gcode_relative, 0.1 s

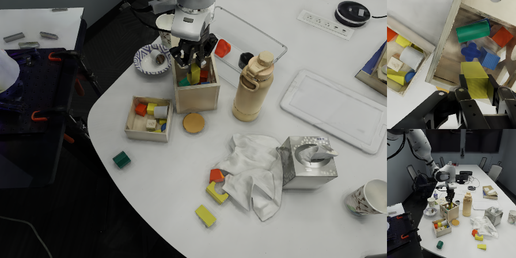R 562 12 185, -3 -2 -100, 90 44 -4, 29. Camera 538 -476 745, 2 45 -89, 100 -5 0

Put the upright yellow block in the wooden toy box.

G91 G1 X0.0 Y-0.2 Z-9.2 A0.1 B-0.1 C0.0 S0.4
